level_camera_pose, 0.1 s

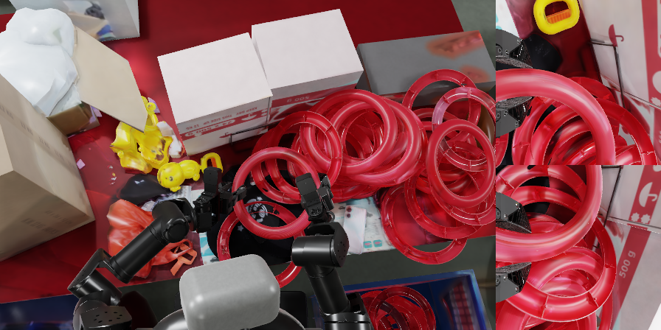R 203 1203 409, 4 65 76, 90 -35 26, 40. L -42 1286 411, 38 70 60, 92 -25 -29, 40. Camera 1384, 0 94 35, 100 0 0
R551801352504565576590465526040 L490822353538570560592475471040

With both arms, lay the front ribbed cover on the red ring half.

R550803349500567574591469527000 L488821350536572560593477472000
